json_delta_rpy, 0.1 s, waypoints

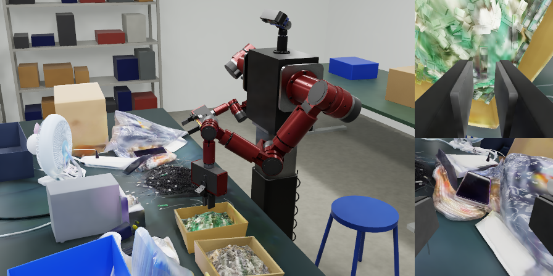R 286 -440 136, 92 -2 -39, 10 -95 29, 78. L 445 318 102, 0 0 -100, 34 -94 0, 17. Camera 945 1676 884, -32 -88 -34, -94 34 0

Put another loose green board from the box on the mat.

{"left": {"position": {"x": -0.1, "y": 0.2, "z": -15.7}, "rotation": {"roll": -0.1, "pitch": -0.4, "yaw": -0.4}, "grip": 0.21}}
